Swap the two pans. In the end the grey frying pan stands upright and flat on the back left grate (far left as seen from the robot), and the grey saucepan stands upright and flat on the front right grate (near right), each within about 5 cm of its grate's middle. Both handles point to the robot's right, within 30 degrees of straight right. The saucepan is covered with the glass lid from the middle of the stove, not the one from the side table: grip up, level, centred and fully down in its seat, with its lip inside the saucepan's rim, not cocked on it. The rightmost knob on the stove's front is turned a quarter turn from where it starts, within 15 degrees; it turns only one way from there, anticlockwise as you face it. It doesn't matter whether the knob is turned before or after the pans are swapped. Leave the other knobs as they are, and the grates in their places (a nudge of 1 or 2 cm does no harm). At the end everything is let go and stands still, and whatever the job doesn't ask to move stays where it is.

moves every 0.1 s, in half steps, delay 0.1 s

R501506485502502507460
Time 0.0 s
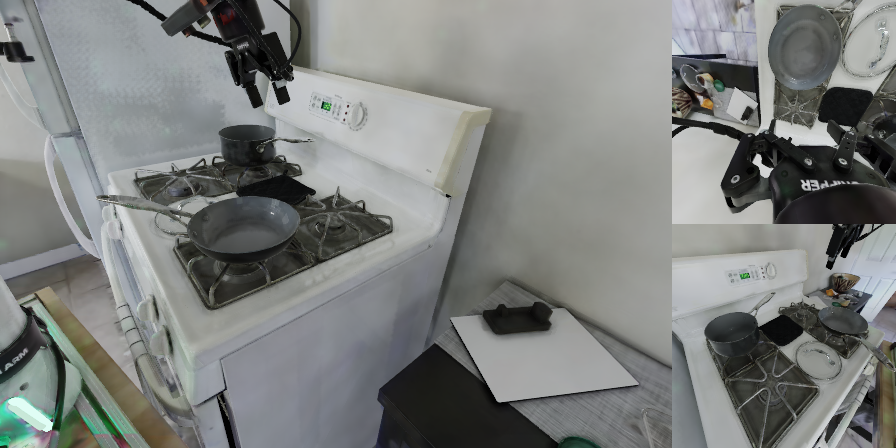C531 R473537405533594497435525572088e381457310

R501514471504504514460
R504532432508508534460
R504546398512512552460
R505556365519516569460
R502560347526520576460
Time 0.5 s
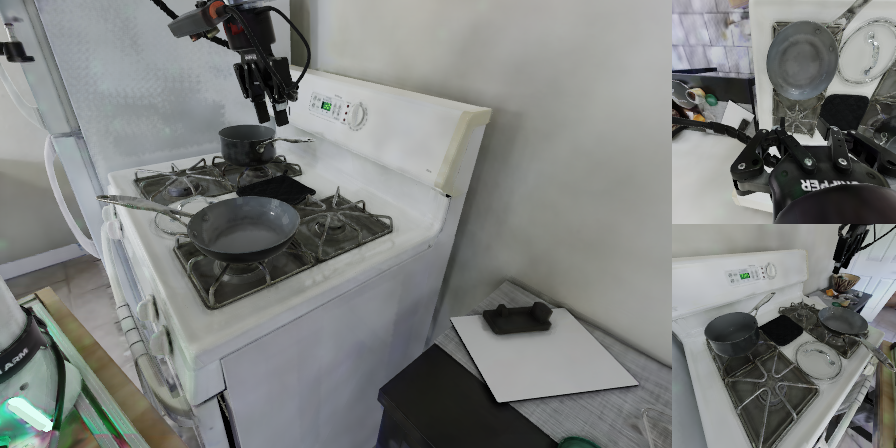C531 R474543396516599499437511577055e383457309

R499562342531526578460
R496564345533530578460
R489570353539532572468
R484576362543534567477
R469586370547532555486
